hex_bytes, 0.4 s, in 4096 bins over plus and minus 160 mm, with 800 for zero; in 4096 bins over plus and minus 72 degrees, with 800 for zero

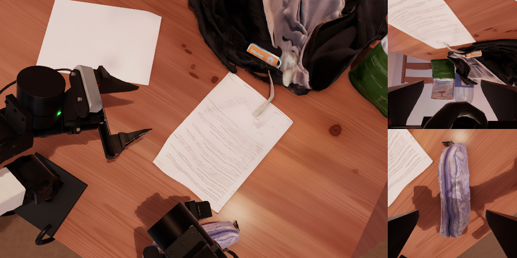R 17 618 -83, -1 100 2, 19 2 -98, 88. L -101 567 169, 82 52 25, -32 5 95, 88. Camera 752, 1 97 23, 100 -1 0

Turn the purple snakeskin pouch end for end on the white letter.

7FB8067FD8018017F7000800800800800800800000
